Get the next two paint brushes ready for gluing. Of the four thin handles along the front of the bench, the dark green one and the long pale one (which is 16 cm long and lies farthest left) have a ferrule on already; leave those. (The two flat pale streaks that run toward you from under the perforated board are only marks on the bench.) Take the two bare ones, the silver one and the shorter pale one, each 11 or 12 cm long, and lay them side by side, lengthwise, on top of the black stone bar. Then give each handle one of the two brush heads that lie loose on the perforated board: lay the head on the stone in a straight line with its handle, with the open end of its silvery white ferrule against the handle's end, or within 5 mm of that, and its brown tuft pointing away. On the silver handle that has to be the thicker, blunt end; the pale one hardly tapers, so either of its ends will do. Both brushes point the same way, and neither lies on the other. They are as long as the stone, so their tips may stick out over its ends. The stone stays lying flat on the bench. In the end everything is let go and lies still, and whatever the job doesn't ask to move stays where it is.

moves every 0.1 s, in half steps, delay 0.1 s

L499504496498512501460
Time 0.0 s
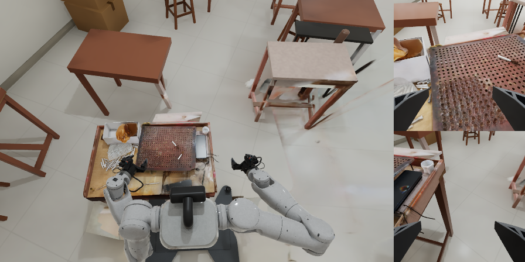C561 R564796367475559577596503529089e613718257 L414790364521555581597500474090e428781243

L498506491493522502460
L491510487490532506460
L491512485490538506471
L485514484490538508483
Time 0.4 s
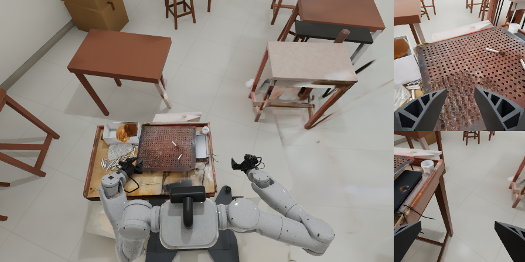C561 R564796367475559577596503529089e613718257 L415792361537560571589500454034e416778245

L487512484490538508494
L487512484490538508500
L490512483492538508500e407442516
L490512483491538510500e408434514
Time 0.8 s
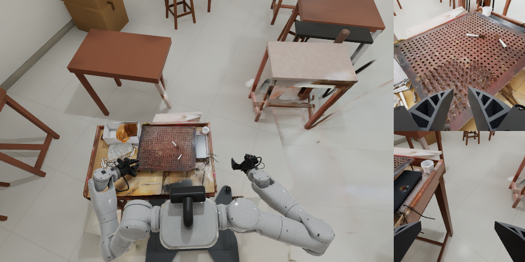C561 R564796367475559577596503529089e613718257 L413794357553566553570500429028e398770249

L489520479489540512500
L490518481491540512500
L489512485493538511500e434434533
L491510485493538511500e434426533
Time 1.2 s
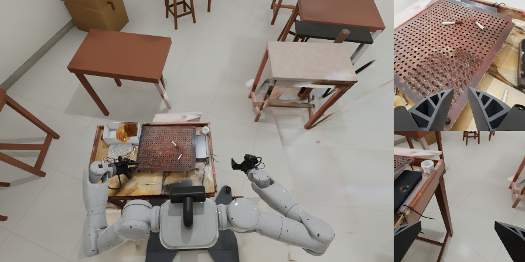C561 R564796367475559577596503529089e613718257 L412797354561572533547501412028e385758255

L486518480492538515500
L488516481495540513500
L490512483497540512500e456430543
L491510485497538512500e458420543
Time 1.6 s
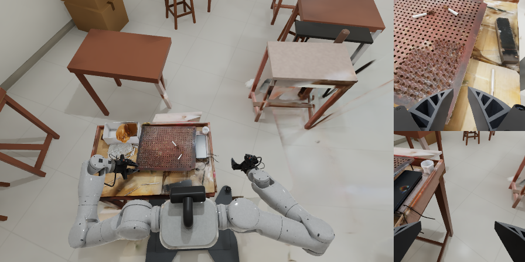C561 R564796367475559577596503529089e613718257 L411800350562577516523501403028e377748261

L486514482496538516500
L488512483497538514500
L489508487499538512500e483452543
L488508489503538513500e488464538
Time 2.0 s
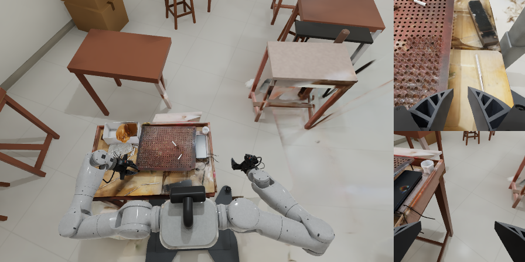C561 R564796367475559577596503529089e613718257 L410803345557582497495500400028e372738269

L484506490503538513500
L490506489503540511500
L496508493506538510500e497486528
L492508490505538512500
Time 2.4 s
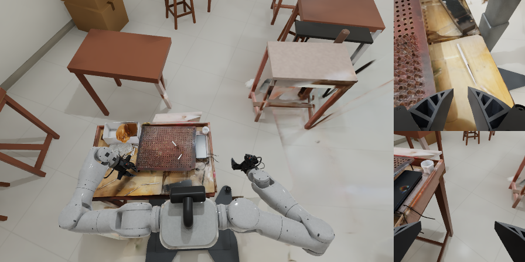C561 R564796367475559577596503529089e613718257 L408806342547587484467500406028e371735275

L488506489505538512500
L492506490508540510500
L490506489508540510500
L491508487508538510500
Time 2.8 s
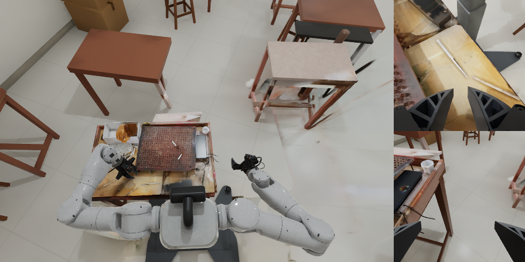C561 R564796367475559577596503529089e613718257 L406809339534591476442500419028e370732279

L491508487508538510500
L493508486508540508500
L493510486510540509500
L491510485510538509500
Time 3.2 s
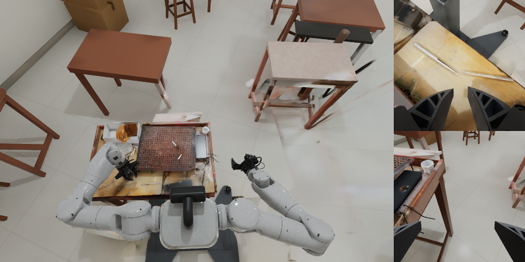C561 R564796367475559577596503529089e613718257 L404811336521594474421501438028e370730279

L492512482509538506500
L493512480509538506500
L493512480509538506500
L493514480509540504500
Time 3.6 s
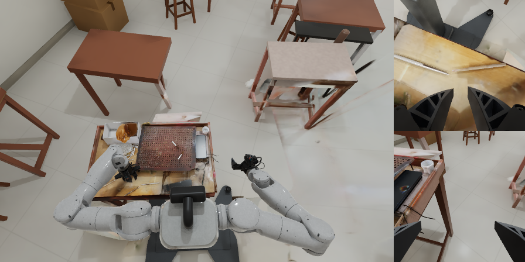C561 R564796367475559577596503529089e613718257 L402813333509597477407500463028e369727277

L493514478510540502500
L492514475508538502500
L491512477507538504500
L491514477510538502500
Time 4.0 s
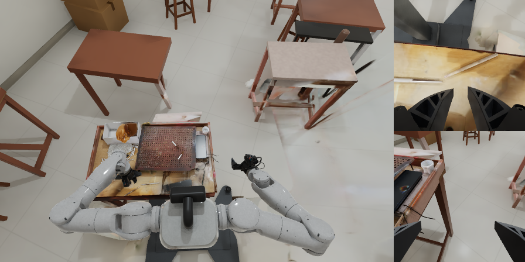C561 R564796367475559577596503529089e613718257 L401815330502599483400500491028e369721274

L493514478510538500500
L488512474508538500500
L490512475508540500500
L488512472506536501500
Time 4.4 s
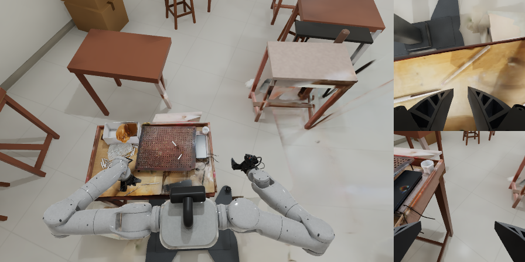C561 R564796367475559577596503529089e613718257 L400818328499600493402500519028e369713271

L494512476504530499500
L492508482504524499500
L494504490502512500500
L496504491502510500500
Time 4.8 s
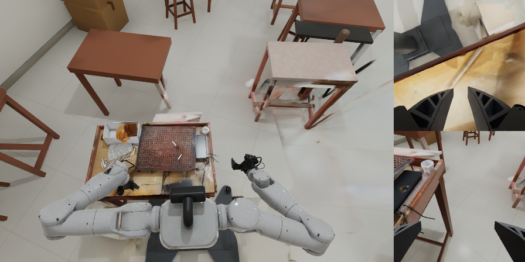C561 R564796367475559577596503529089e613718257 L399820325499600497406500535028e369706270

L498506491502516499500e505466512
L495506486502520499500e507458514
L490508481502520500500
L496506484500512500500
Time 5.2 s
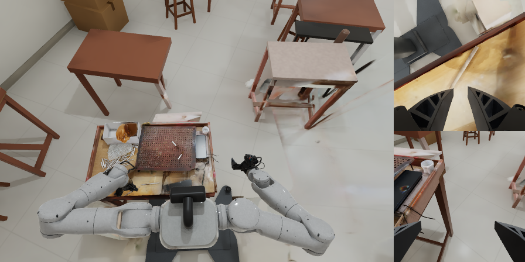C561 R564796367475559577596503529089e613718257 L398821324500600501412500547028e370702272

L496502491
hold
hold
hold
